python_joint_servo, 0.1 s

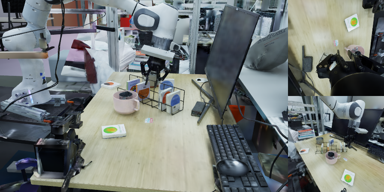R joints -14 32 9 -87 -8 106 -89, 638 -87 180, -22 -5 -97, -97 9 22, 41. Camera 807 -1153 569, -17 91 -38, 98 18 0
arm.servo_j([-0.238, 0.555, 0.163, -1.515, -0.148, 1.855, -1.551])
arm.gripper.move(0.041)

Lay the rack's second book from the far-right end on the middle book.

arm.servo_j([-0.153, 0.533, 0.167, -1.571, -0.075, 2.018, -1.188])
arm.gripper.move(0.040)
